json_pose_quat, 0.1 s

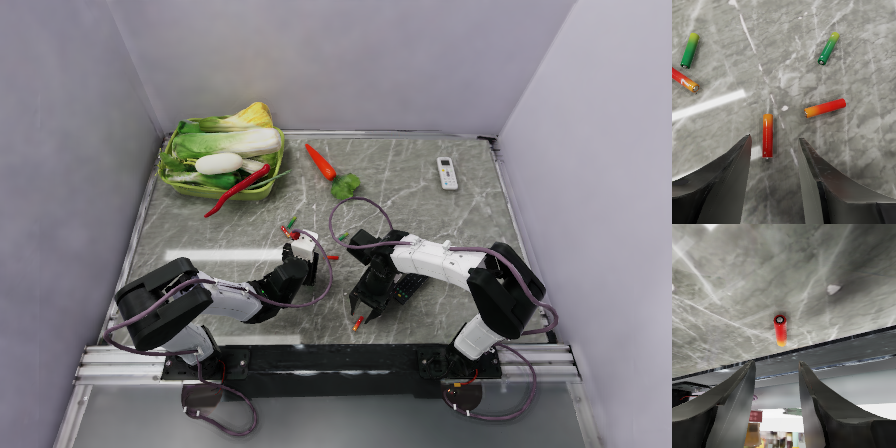R 115 -71 45, -18 14 -97, -56 -83 -2, 38. L 263 69 52, 87 -32 -38, -34 -94 1, 39. Camera -181 20 953, 52 -3 -85, -1 -100 2
{"right": {"position": [0.115, -0.071, 0.045], "rotation": [0.042, -0.951, 0.288, 0.107], "gripper": 0.038}, "left": {"position": [0.263, 0.069, 0.052], "rotation": [0.101, 0.818, -0.141, 0.548], "gripper": 0.039}}

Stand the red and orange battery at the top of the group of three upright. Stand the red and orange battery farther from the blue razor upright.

{"right": {"position": [0.114, -0.071, 0.043], "rotation": [0.038, -0.950, 0.290, 0.112]}, "left": {"position": [0.261, 0.076, 0.047], "rotation": [0.092, 0.818, -0.141, 0.550], "gripper": 0.038}}
